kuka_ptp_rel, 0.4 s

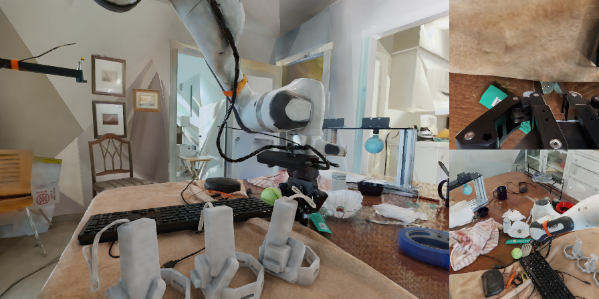R joints 0 47 -11 -91 10 137 -3, 687 -105 13, 0 0 -100, 20 98 0, 20. Camera 173 -392 228, 66 75 -7, 75 -66 3

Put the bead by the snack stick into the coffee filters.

PTP_REL {A1 0.67, A2 -4.16, A3 -0.83, A4 -0.14, A5 -0.53, A6 -3.18, A7 0.65}
GRIP(0.0)
